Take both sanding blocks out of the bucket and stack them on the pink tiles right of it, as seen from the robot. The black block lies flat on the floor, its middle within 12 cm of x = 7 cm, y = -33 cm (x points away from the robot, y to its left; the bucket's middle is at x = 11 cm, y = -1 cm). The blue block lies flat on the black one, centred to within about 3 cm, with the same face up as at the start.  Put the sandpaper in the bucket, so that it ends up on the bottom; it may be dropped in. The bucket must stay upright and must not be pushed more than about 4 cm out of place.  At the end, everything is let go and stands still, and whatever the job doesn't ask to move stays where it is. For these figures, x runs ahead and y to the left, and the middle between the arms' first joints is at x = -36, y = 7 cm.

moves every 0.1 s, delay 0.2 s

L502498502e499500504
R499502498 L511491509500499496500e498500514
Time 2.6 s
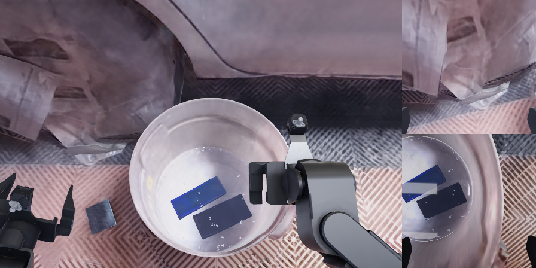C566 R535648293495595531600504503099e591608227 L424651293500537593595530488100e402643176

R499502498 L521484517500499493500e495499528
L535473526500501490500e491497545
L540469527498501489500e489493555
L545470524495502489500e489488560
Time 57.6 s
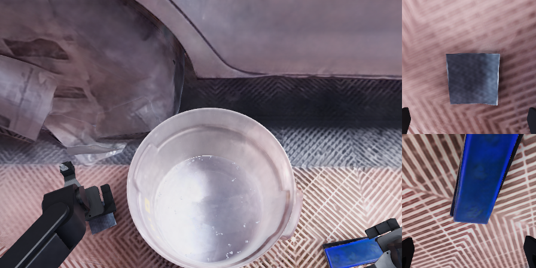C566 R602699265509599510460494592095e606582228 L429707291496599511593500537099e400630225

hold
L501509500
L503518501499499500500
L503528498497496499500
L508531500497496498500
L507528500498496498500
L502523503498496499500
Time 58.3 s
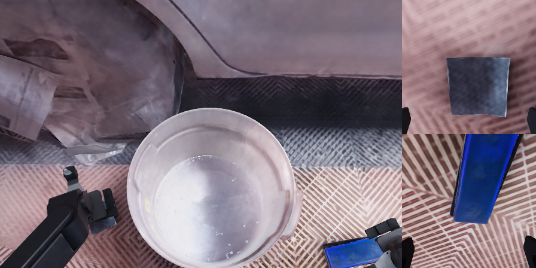C566 R602699265509599510460494592095e606582228 L430716289495599511593500537099e404631226

L500516504499497499500
L501511504
L503506503
L504504503
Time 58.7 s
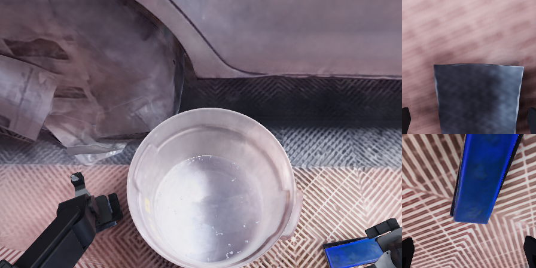C566 R602699265509599510460494592095e606582228 L429724289495599510593501538099e409632228

L505503504
L505503503
L505503502500498499460
L500500500500500500460
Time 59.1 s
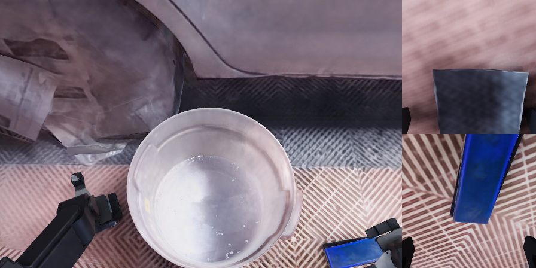C566 R602699265509599510460494592095e606582228 L429724289496600509592500538099e410631229

L500500500500500500474
L502499504502500499492
L501500501501499499492
L501500501500499499492
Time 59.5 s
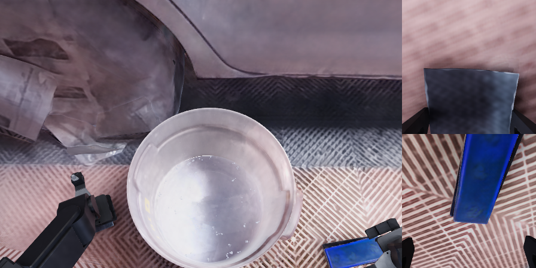C566 R602699265509599510460494592095e606582228 L429724290496599511593500538066e410631228

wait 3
L501487502
L501474502
L502452506505504499490
L503438506506506499490
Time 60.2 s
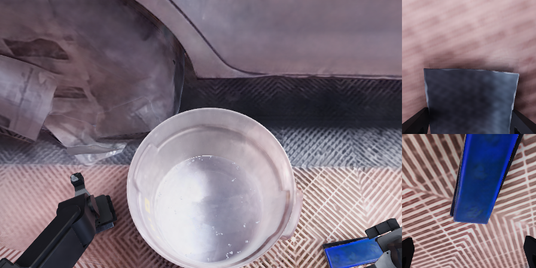C566 R602699265509599510460494592095e606582228 L429720289496600508592500540066e406631227

L508430506508508497490
L513427508509510496490
L513427506509510496490
L511428505509510497490
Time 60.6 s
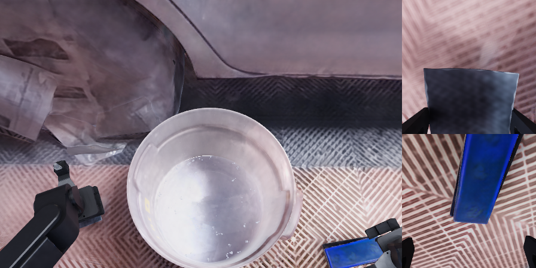C566 R602699265509599510460494592095e606582228 L428699290498599513594498535066e395628223

L509426507509510497490
L509423509509509497490
L508423509510509497490
L509425506509509497490
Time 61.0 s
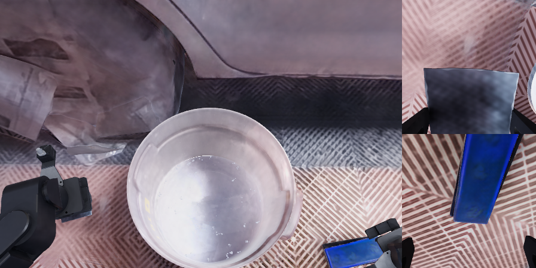C566 R602699265509599510460494592095e606582228 L430673290503598520597492524066e383621223

L515432504508509498490e481459526
L523436505508510498490e488456532
L535449503507512500490
L547465501506511500490
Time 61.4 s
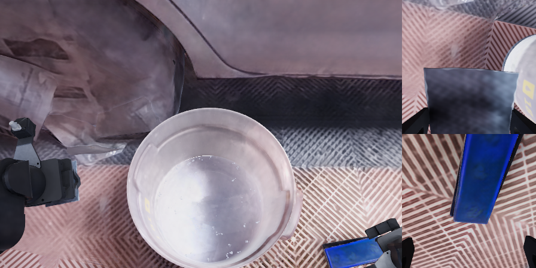C566 R602699265509599510460494592095e606582228 L435643291510595528598486512066e378608232

L565484497503511500490
L577494496502512499490e547488545
L578497498502512499490e552485544
L569496501504511502490
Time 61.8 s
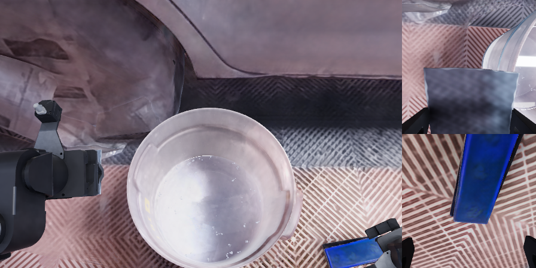C566 R602699265509599510460494592095e606582228 L457635291516594532599484499066e387601245

L568502501502509502490
L569505499501509502490
L558512503502507501490e552497517
L546521505502504501490e542503509
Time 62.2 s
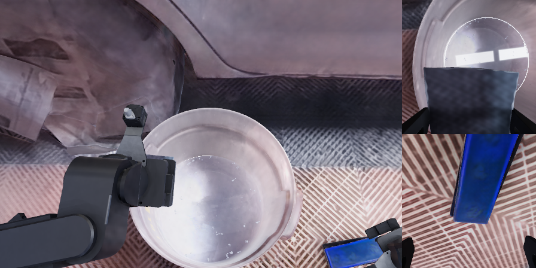C566 R602699265509599510460494592095e606582228 L485635289519593531598485484066e407599257

L527532506500501503490
L519541506
L513539499497499501490
L508528499
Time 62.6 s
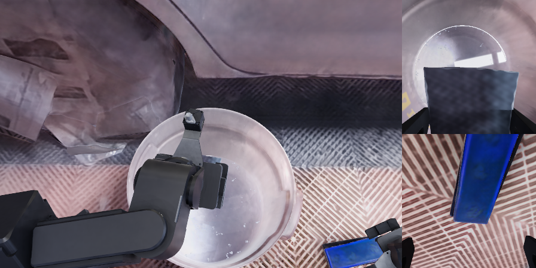C566 R602699265509599510460494592095e606582228 L498642292520592534597487479066e420601260

L505509504500499500530
L503501504500499500530
L504498502500499499521
L504498501
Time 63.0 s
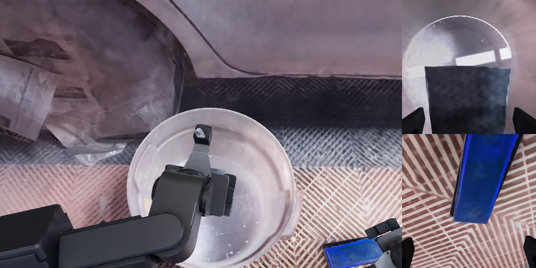C566 R602699265509599510460494592095e606582228 L500652291518593532597488480092e423608256

L504497502
L504498501
L502498501
hold
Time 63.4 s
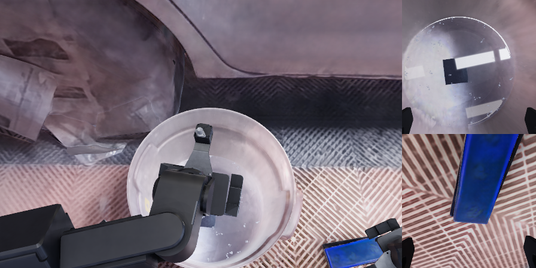C566 R602699265509599510460494592095e606582228 L501652291519593532597487480095e424608256

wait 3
L500489498
L498478496
L493465493
L486459489503503500500
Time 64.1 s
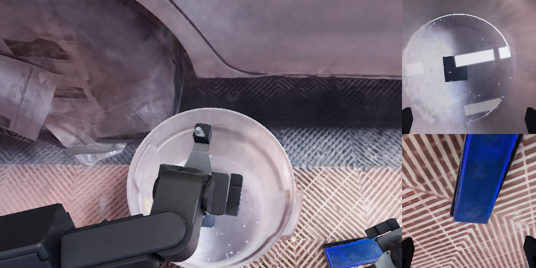C566 R602699265509599510460494592095e606582228 L500651291518593531598487482095e423606257

L473467485503503501500
L465476483502502501500
L471485485
L480489488502503501500
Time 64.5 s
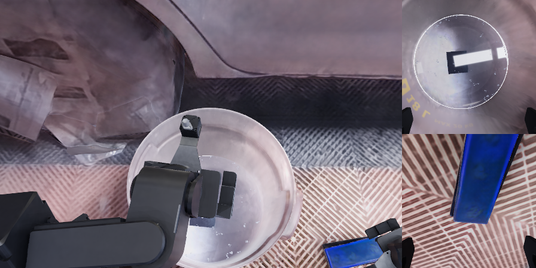C566 R602699265509599510460494592095e606582228 L493636286519593531597486482095e418597261

L491494492e490487504
L495497496e495489503
L495498499
L495500499
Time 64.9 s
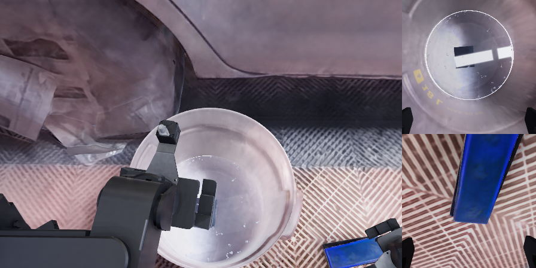C566 R602699265509599510460494592095e606582228 L489633283520593531597486480095e412594262

L495501499
L495501499
L496500500
hold
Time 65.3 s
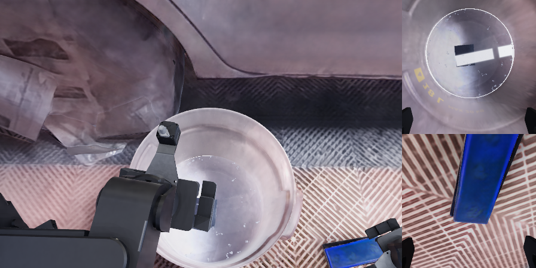C566 R602699265509599510460494592095e606582228 L488634282519593532597487480095e412593262

hold
hold
hold
hold
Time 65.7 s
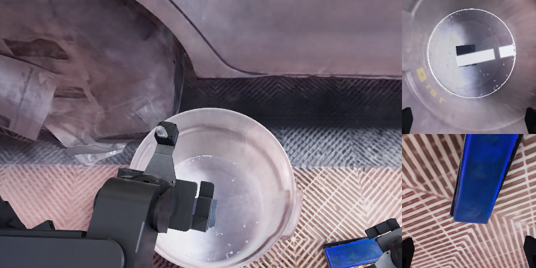C566 R602699265509599510460494592095e606582228 L488633282519593532597487479095e411593262

hold
hold
hold
hold
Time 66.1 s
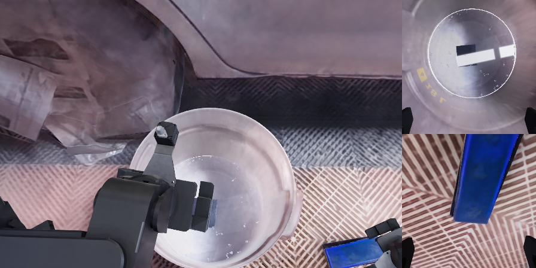C566 R602699265509599510460494592095e606582228 L488633282519593532597487480095e411593262

hold
hold
hold
hold
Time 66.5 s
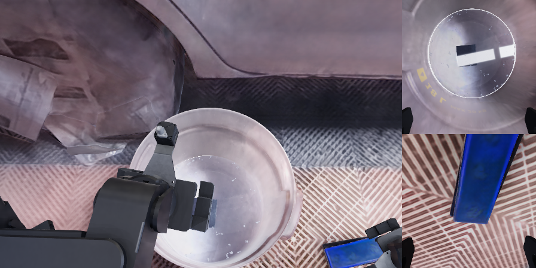C566 R602699265509599510460494592095e606582228 L488633282519593532597487480095e411593262

hold
